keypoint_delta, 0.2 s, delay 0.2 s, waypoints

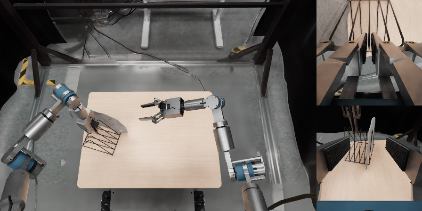R -87 1113 478, -86 50 8, 9 0 100, 61. L -347 1246 430, 0 100 0, -29 0 -96, 7. Camera 1419, -1 91 42, 100 1 0

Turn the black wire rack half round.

R497505497500498495500498504 L500494500501499506497499493
